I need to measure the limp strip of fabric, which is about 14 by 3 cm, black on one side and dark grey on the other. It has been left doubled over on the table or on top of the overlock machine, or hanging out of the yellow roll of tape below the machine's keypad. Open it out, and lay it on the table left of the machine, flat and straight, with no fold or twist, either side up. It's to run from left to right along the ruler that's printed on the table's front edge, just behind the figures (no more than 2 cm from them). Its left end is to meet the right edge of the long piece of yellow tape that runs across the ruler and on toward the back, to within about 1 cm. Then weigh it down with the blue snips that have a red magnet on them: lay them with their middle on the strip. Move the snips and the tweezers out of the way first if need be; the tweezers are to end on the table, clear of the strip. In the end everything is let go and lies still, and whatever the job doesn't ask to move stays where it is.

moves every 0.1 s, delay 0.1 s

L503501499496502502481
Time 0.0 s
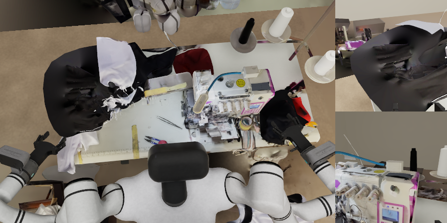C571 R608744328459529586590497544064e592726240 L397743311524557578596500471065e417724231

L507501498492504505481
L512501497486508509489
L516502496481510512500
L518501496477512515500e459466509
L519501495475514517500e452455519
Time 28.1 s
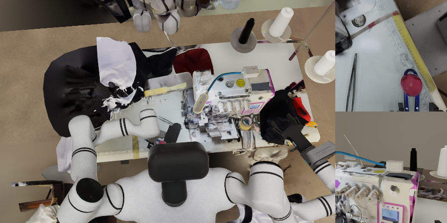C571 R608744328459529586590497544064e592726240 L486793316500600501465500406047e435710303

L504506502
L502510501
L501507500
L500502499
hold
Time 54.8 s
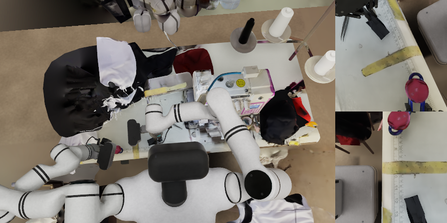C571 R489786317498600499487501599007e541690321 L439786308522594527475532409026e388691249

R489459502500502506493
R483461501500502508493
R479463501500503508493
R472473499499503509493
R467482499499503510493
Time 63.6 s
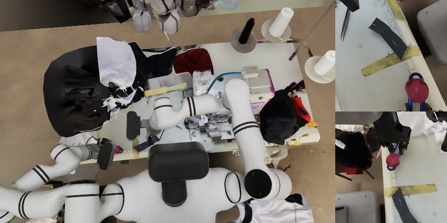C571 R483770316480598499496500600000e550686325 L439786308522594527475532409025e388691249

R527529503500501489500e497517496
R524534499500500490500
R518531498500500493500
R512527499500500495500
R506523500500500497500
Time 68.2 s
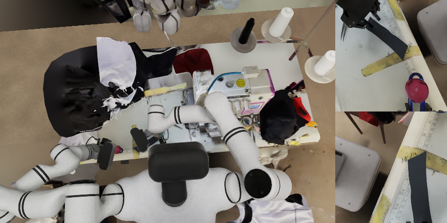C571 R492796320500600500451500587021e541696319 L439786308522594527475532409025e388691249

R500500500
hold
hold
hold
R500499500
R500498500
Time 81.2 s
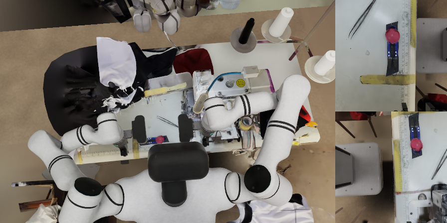C571 R535761313500600500491500600019e586673324 L458772306500600500512500401036e411706292

hold
hold
hold
hold
hold
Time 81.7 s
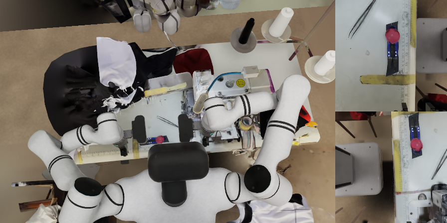C571 R535761313500600500491500600019e586673324 L458772306500600500512500401036e411706292

done
